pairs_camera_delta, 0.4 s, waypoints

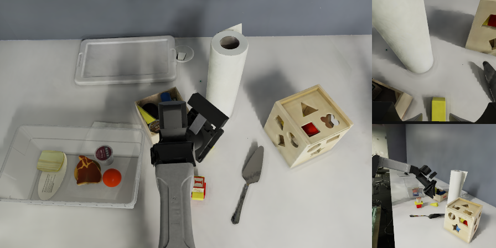R 38 47 788, 49 -20 85, 73 63 -27, 42. Camera 780, -1 -51 -86

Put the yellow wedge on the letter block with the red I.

position x=+4 y=+10 z=+12 rotation rx=-2.2 ry=+0.6 rz=+0.0 grip=-1
